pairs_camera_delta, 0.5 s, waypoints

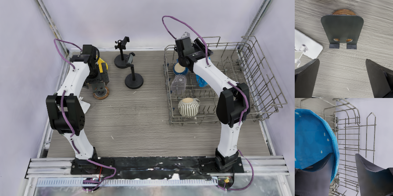R 299 -217 960, 62 -42 66, 47 -46 -75, 40. L -267 -72 1002, -11 16 98, 97 -20 14, 86. Camera 968, -1 -50 -87

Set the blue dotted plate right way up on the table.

R: position x=+7 y=+5 z=+15 rotation rx=-1.7 ry=+2.0 rz=-0.2 grip=-1 | L: position x=-1 y=-7 z=-9 rotation rx=+1.5 ry=-0.3 rz=-0.5 grip=+1
